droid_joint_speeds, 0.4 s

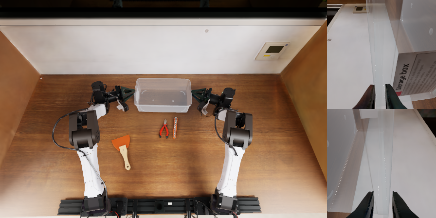R joints -10 147 90 56 -79 -91, 552 -182 98, 37 93 0, 3 -1 100, 20. L joints 6 145 96 32 77 108, 562 153 96, 32 -94 -6, -3 5 -100, 12. Camera 26 -8 896, 47 -1 -88, -1 -100 1

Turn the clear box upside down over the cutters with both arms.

[0.00, 0.00, 0.00, -0.01, 0.01, -0.01, 0.92, 0.00, -0.01, -0.02, 0.02, -0.01, -0.01, 0.98]
